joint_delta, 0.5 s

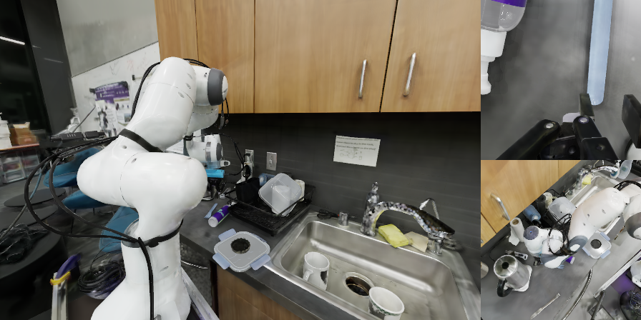R joints 34 36 10 -108 -9 144 11, 458 435 189, 0 0 -100, -62 79 0, 30. Camera -97 -399 638, 65 72 -24, 74 -67 -1

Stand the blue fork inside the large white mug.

R507532491499492531510501
